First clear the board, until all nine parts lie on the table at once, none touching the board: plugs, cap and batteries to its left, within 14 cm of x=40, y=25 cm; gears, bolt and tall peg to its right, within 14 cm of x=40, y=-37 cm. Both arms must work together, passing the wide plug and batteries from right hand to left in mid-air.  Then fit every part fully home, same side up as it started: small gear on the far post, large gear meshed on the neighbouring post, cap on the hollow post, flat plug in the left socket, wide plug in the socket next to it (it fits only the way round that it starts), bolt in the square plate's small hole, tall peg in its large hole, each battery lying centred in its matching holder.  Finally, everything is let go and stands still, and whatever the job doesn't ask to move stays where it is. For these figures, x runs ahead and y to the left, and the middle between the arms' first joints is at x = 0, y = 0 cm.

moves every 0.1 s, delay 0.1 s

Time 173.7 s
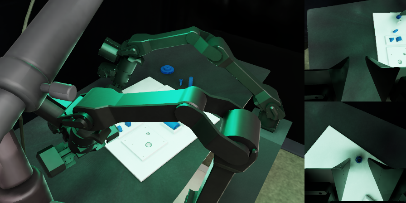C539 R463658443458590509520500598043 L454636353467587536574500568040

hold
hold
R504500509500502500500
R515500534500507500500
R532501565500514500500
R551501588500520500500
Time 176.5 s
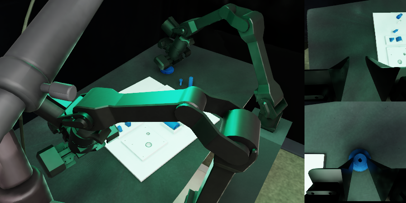C539 R519663503470590531572500569028 L454636353467587536574500568040

R500501500500500500472
R500501500500500500472
R500494500
R500488500
R500484500
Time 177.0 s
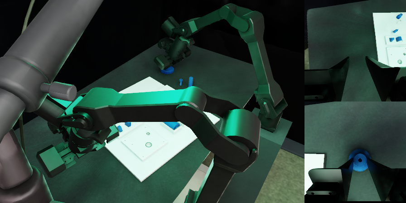C539 R520662503470590531572500569028 L454636353467587536574500568040

R500485500
R500492500
R500496500
hold
hold
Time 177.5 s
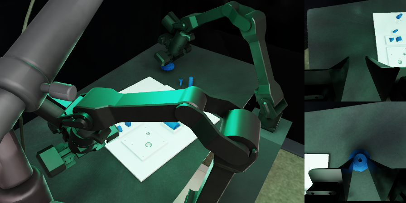C539 R520658503470590531572500569028 L454636353467587536574500568040

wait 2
R492499496500498500490
R470497480500492500490
R444496458500485500490
R424495433500478500490
R417495413500475500490
R421496399499473499490
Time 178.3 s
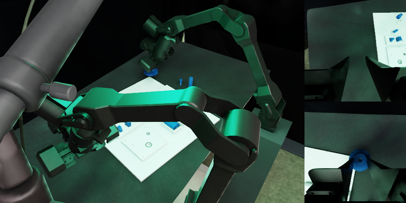C539 R496656484464590524554499584028 L454636353467587536574500568040

R431496391499473499490
R448497397500476499490
R465498415500481500490
R481499446500489500490
R493500479500496500490
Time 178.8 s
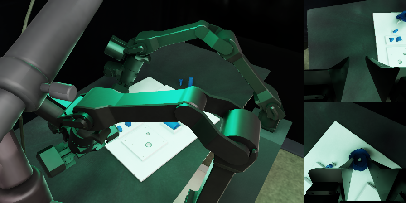C539 R469654436458591507517500599028 L454636353467587536574500568040

R499501497
R501501502
hold
hold
hold
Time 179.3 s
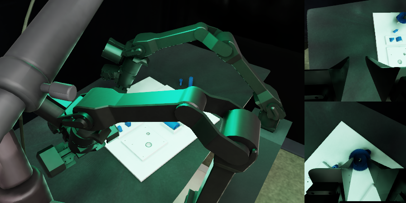C539 R468654434458591507515500599028 L454636353467587536574500568040

R501504500
R501507500
R500507500
R500505500
R500505500
R499506500
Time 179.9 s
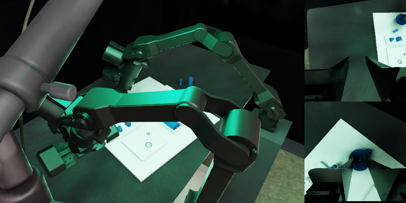C539 R468657434458591507515500599028 L454636353467587536574500568040

R499504501
R500506500
R500505500
R500505500
R500504500
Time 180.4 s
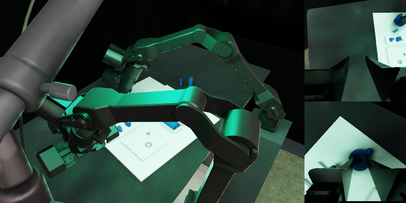C539 R468659434458591507515500599028 L454636353467587536574500568040

R500505501
R499505501
R499506500
R500505500
R500503500
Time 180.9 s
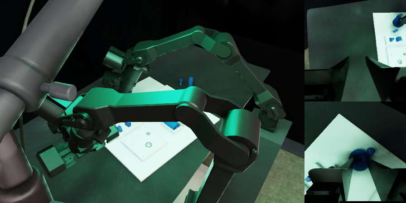C539 R468662434458591507515500599028 L454636353467587536574500568040

R500503500
R500503500
R500502500
R501502499
hold
hold
R500502500
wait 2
R500500500500500500514
R500500500500500500512
R500501500500500500511
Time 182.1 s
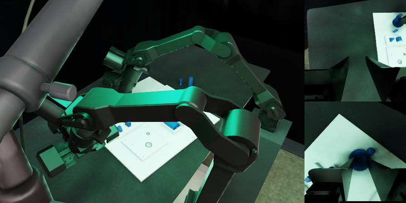C539 R468662434458590507515499599035 L454636353467587536574500568040

hold
hold
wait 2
R501494500
R501488500
R500484500
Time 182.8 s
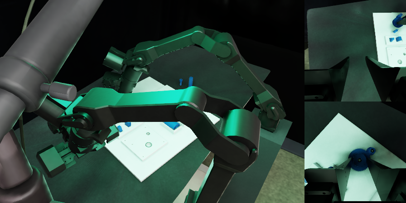C539 R468662434459591507515500599038 L454636353467587536574500568040

R499485500
R499492501
R499496500
R499497500
R499497500
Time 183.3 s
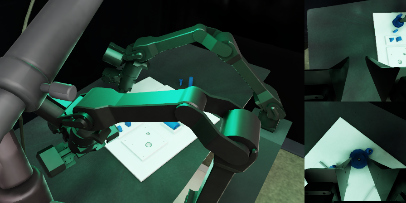C539 R468658434459591507515500599038 L454636353467587536574500568040

R499497500
R499498500
R499498500
hold
hold
hold
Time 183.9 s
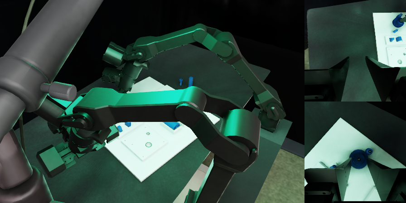C539 R468658434458591507515500599038 L454636353467587536574500568040

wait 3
R506500508500502499500
R522500528499507497500
R544499552499513494500
R567499569498518492500
R585501571497521491500
R597503562496522491500
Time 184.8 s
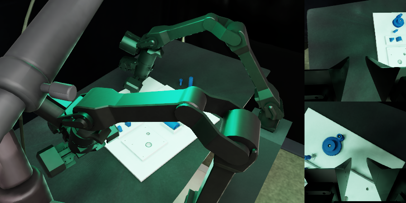C539 R488657455468594512534499594038 L454636353467587536574500568040

R599504549495522491500
R590505533495520492500
R571505518496516494500
R545504508497509497500
R518501502499504499500
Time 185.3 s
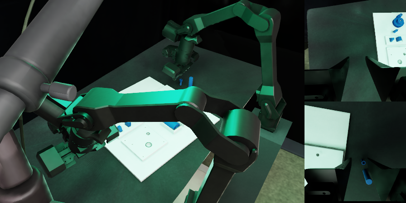C539 R531658474485598513563500578038 L454636353467587536574500568040

R503500500
hold
hold
hold
hold
R500502501500500500486
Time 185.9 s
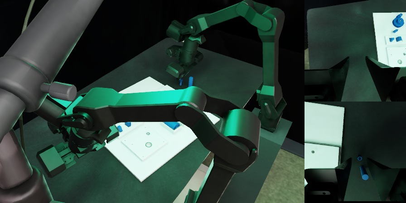C539 R533658474485598513564500577038 L454636353467587536574500568040

R501505502500500500486
R501508501500500500495
R500509500500500500505
R500507500
R500505500
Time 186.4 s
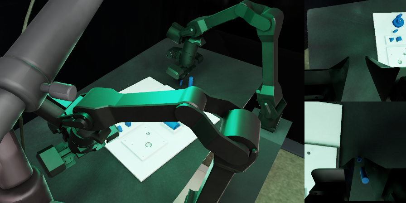C539 R533660475485598513564500577023 L454636353467587536574500568040

R500506499
R500504499500500500476
R501502500500500500476
R500500500500500500490
R500500499499500500491
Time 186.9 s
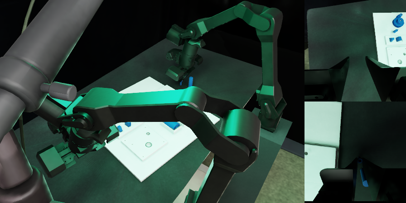C539 R533662474485598513564500577009 L454636353467587536574500568040

R500500500500500500491
R500500500500500500491
R501495500
R500488499
R500485500
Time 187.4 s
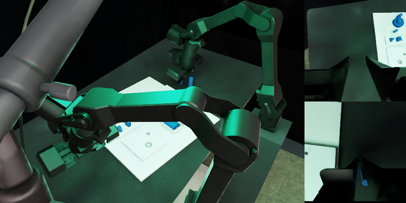C539 R533661474485598513564500576009 L454636353467587536574500568040

R500484500
R500488500
R500494500
hold
hold
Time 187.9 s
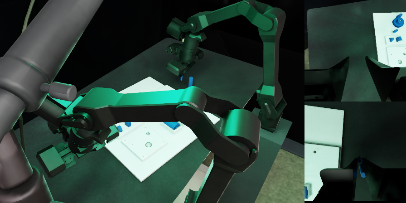C539 R533656474485598513564500576009 L454636353467587536574500568040

hold
R496499496500498500491
R484499486500494500491
R469499470500487500491
R457500454500482500491
R451499439500477501491
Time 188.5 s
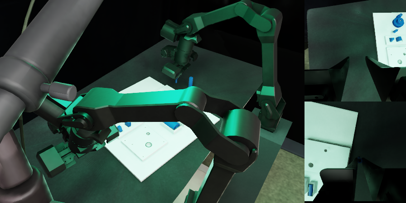C539 R525655467484598511555500583009 L454636353467587536574500568040

R450499426499475501491
R454499415499473500491
R462500409499473500491
R471500409500474500491
R481500414499476500491
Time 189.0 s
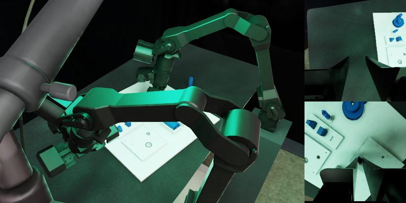C539 R503655427480598502513501599009 L454636353467587536574500568040

R489500424499479500491
R495501441500484500491
R498500465500491500491
R499500487500497500491
hold
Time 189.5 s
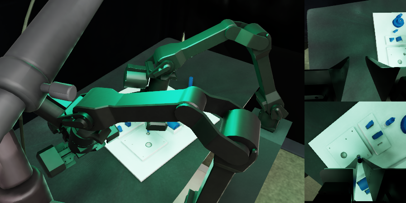C539 R499655398481598495486502599009 L454636353467587536574500568040

hold
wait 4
R501502499
R501503500502500500491
R501505500
R501504500
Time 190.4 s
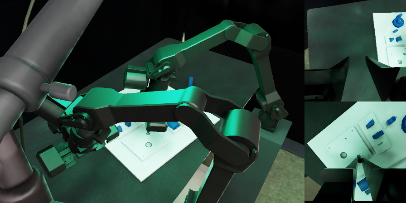C539 R499656398481598497486501599009 L454636353467587536574500568040

R501504500
R501505500
R500503500
R500504500
R500504500
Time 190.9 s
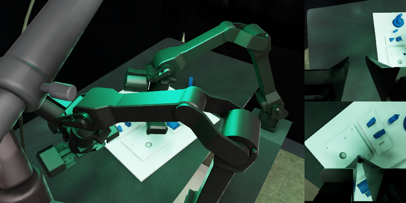C539 R499658398481598497486500599009 L454636353467587536574500568040

R500505500
R501506500
R501507500
R501508500
R502507500
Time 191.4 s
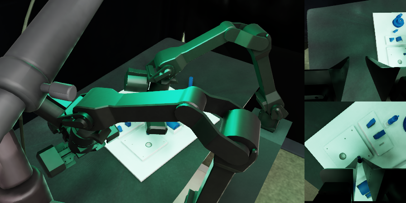C539 R499658398479598497486500599009 L454636353467587536574500568040

R502506500
R502507500
R502506500
R502506500
R502506500
R503506500
R502506500
R502507500
R502506500
R503506500
R502506500
R502506501
R502506501
R502506500
R502500500
R503494500
R502494501
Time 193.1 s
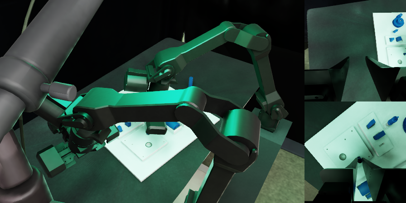C539 R499658398479598497486500599009 L454636353467587536574500568040

R502497501
R500498500
R501501500
R500502500
R500503500
